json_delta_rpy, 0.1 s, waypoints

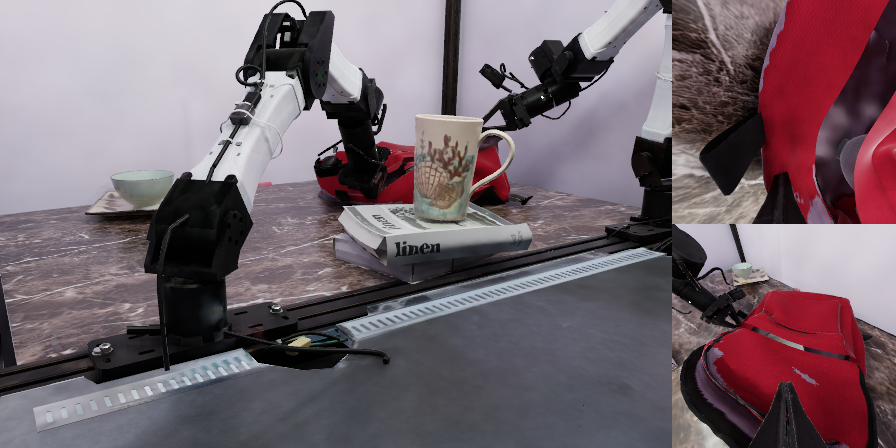R 371 -341 151, 59 67 -46, 74 -67 -2, 4. L 398 -84 27, 34 -45 -83, 38 -74 56, 0. Camera -552 563 269, 83 -49 -25, -51 -86 -1

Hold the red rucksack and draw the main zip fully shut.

{"right": {"position": {"x": 12.5, "y": -16.2, "z": -2.5}, "rotation": {"roll": 1.9, "pitch": -3.9, "yaw": -5.5}, "grip": 0.00}, "left": {"position": {"x": -1.5, "y": 7.2, "z": -12.4}, "rotation": {"roll": 2.3, "pitch": 0.9, "yaw": 1.0}}}
